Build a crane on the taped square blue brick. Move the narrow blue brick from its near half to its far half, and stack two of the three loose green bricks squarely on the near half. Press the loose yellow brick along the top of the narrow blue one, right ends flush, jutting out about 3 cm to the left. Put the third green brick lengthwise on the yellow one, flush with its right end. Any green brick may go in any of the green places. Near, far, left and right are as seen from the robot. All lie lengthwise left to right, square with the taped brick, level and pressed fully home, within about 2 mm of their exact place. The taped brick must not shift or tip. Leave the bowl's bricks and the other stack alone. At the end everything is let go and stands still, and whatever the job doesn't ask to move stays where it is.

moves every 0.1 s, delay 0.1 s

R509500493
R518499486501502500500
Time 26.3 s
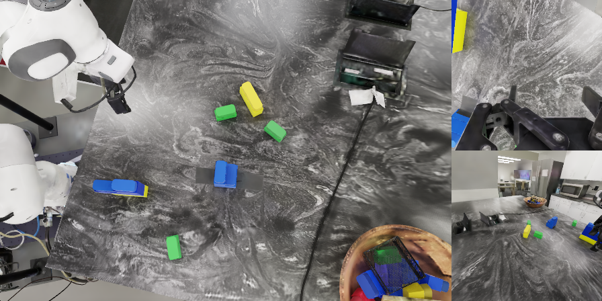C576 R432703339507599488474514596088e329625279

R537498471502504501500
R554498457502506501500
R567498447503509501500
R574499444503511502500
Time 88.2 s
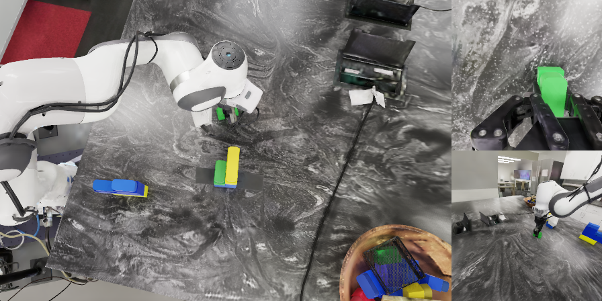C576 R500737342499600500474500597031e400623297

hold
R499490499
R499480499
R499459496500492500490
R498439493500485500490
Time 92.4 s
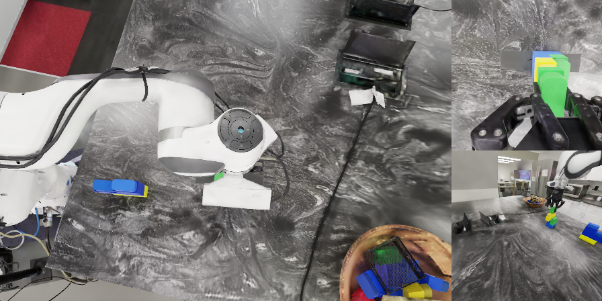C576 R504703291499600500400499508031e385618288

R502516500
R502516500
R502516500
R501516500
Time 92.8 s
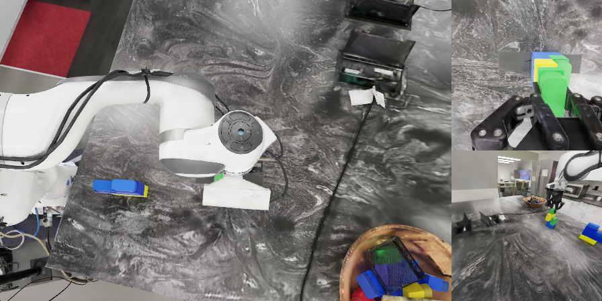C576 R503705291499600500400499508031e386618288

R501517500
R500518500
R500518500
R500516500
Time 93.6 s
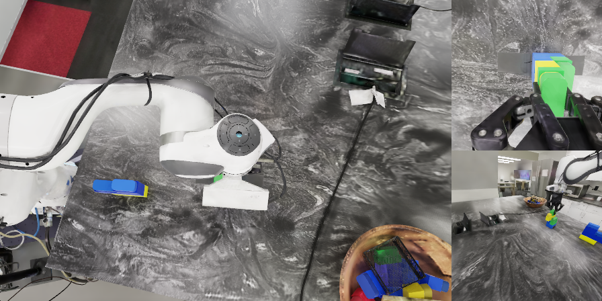C576 R503708291499600500400499508031e386618288

R500510500
R500510500
R500509500
R500509500
R500504500
R500500500
R500500500500500500523
R500500500500500500523
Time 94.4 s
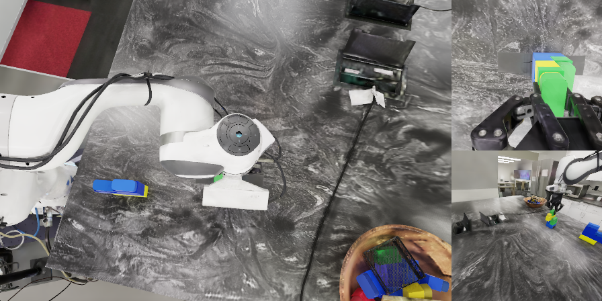C576 R503709291499600500400499508031e386618288

R500500500500500500523
R500499500500500500515
R501499500500500500506
hold
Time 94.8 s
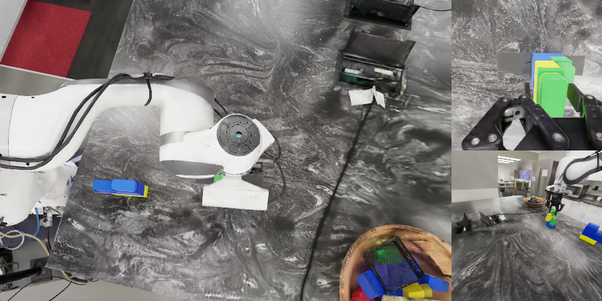C576 R503709291499600500400499508055e386618288

hold
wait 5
R501487500500500499534
R501476500500500499533
R500461500500500500530
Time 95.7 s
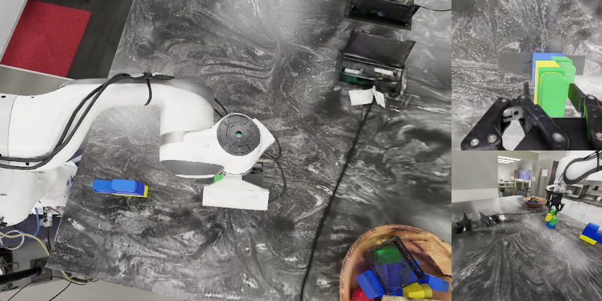C576 R504708291500600500400500508061e386618288

R496449500500500501522
R495451500500500501513
R494458500
R494474500
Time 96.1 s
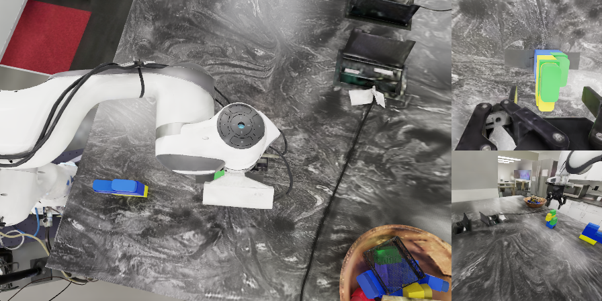C576 R505695291501600500400501508088e385617288

R495488500
R495496500
R495500500
R495500500
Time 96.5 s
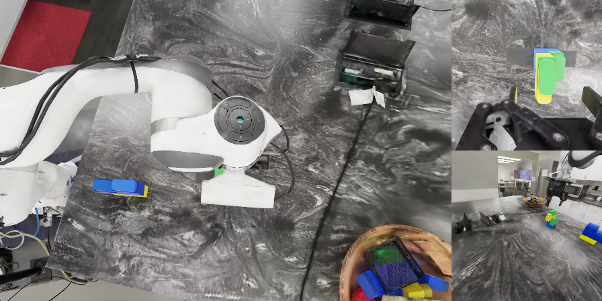C576 R505691291501600500400501508088e384617288

R495500500
R496499500
R498499500
hold
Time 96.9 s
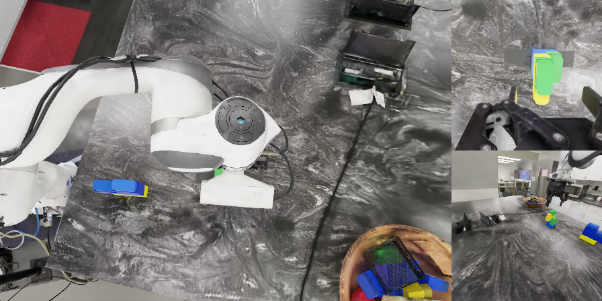C576 R504691291500600500400500508088e384617288

hold
hold
hold
hold
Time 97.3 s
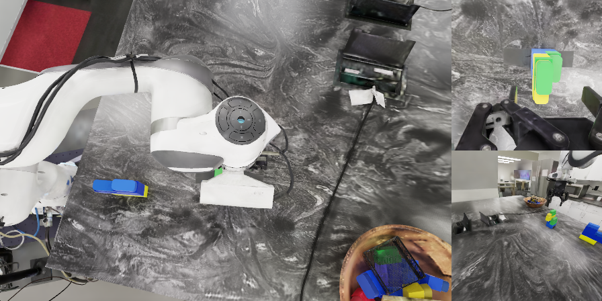C576 R504691291500600500400500508088e384617288

hold
hold
hold
hold
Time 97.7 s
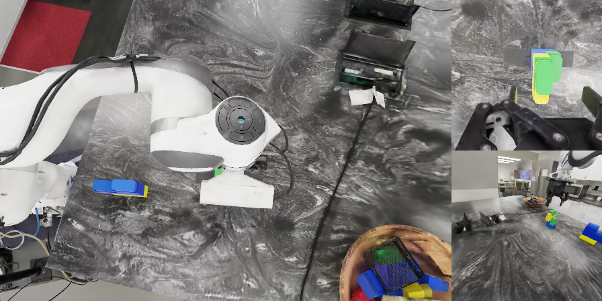C576 R504691291500600500400500508088e384617288

hold
hold
hold
hold
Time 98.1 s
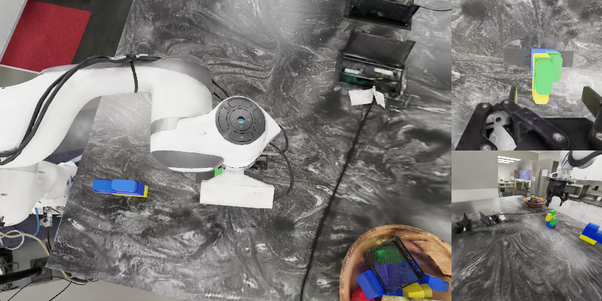C576 R504691291500600500400500508088e384617288

done
